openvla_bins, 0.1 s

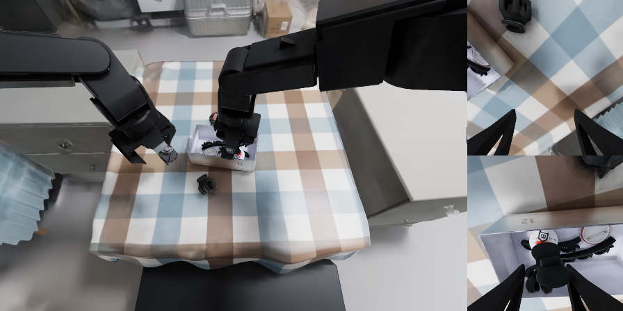R 10 -38 565, 1 49 87, -97 -20 12, 46. L -184 -11 484, 0 49 87, -69 63 -35, 65. Base. Camera 545, 0 -49 -87

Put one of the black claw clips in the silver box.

127 128 130 127 127 130 69 128 128 128 128 128 128 170 128 128 128
